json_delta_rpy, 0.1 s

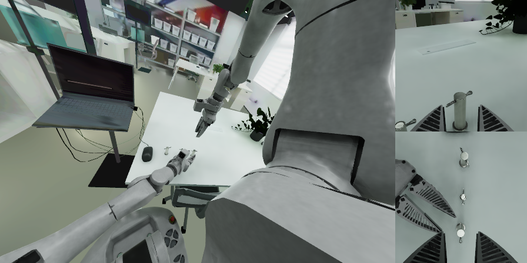R 403 -417 236, 4 10 -99, 91 -42 0, 37. L 368 -399 74, 39 -85 -35, -91 -42 0, 40. Base. Head -38 45. Camera 51 -15 659, 53 -59 -61, -53 -79 31

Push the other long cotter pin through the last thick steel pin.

{"right": {"grip": 0.33}, "left": {"position": {"x": -0.2, "y": 0.4, "z": -0.2}, "grip": 0.35}}
